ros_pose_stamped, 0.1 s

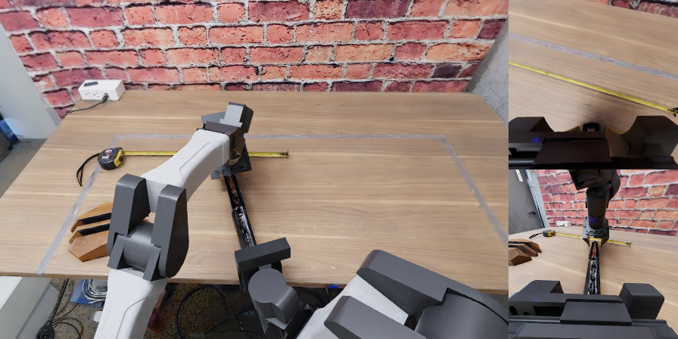R 347 47 9, 93 31 -22, 32 -95 0, 34. L 583 117 17, 59 18 -78, 30 -95 1, 53. Camera 26 22 624, 69 3 -72, 3 -100 -2
right_pose: {position: {x: 0.3468, y: 0.0473, z: 0.0088}, orientation: {x: -0.770, y: -0.127, z: -0.617, w: 0.100}}
right_gripper: {position: 0.0340}
left_pose: {position: {x: 0.5834, y: 0.1170, z: 0.0168}, orientation: {x: -0.933, y: -0.145, z: -0.326, w: 0.047}}
left_gripper: {position: 0.0533}

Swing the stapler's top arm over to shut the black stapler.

right_pose: {position: {x: 0.3468, y: 0.0473, z: 0.0088}, orientation: {x: -0.770, y: -0.127, z: -0.617, w: 0.101}}
right_gripper: {position: 0.0000}
left_pose: {position: {x: 0.5879, y: 0.1208, z: 0.0186}, orientation: {x: -0.932, y: -0.140, z: -0.331, w: 0.048}}
left_gripper: {position: 0.0530}
